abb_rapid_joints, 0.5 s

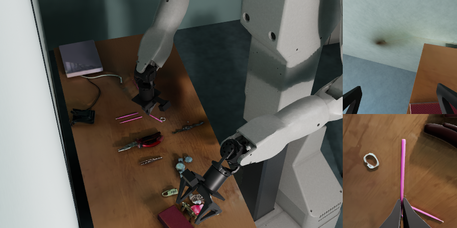R joints -3 -45 45 80 43 -8 55, 351 -331 51, -3 0 -100, 96 29 -2, 3. L joints -6 8 -1 -97 0 40 0, 591 269 282, 77 5 -63, -3 -99 -12, 89. Torso joints -38. Base. Camera 1135 972 1544, -40 -59 -70, -82 57 0
T_ROB_R: MoveAbsJ [-2.7,-45.2,45.3,80.3,42.9,-8.2,54.9], vmax, fine, tool0;
T_ROB_R: g_MoveTo 3.0;
T_ROB_L: MoveAbsJ [-6.0,7.6,-1.0,-96.8,0.5,40.2,0.2], vmax, fine, tool0;
T_ROB_L: g_MoveTo 88.9;
Set_torso [-37.7];
Set_base [0.0,0.0,0.0];

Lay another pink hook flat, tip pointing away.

T_ROB_R: MoveAbsJ [-15.2,-45.3,57.2,74.3,59.8,22.3,50.0], vmax, fine, tool0;
T_ROB_R: g_MoveTo 0.0;
